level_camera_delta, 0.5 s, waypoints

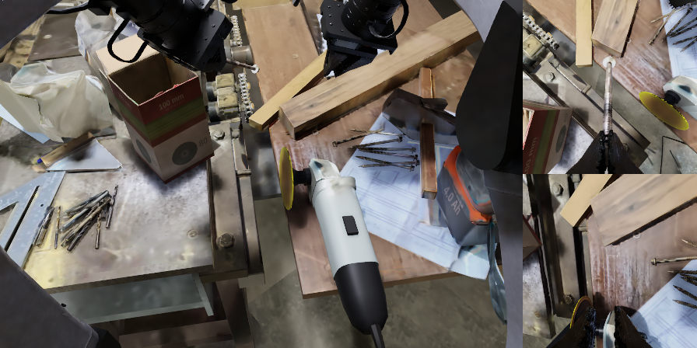R 85 396 533, -33 92 19, 94 33 6, 15. L -76 328 469, 35 84 41, 75 1 -66, 4. Camera 567, -4 77 64, 100 6 0

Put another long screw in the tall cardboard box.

R516534507520423472499 L372471494480506528496
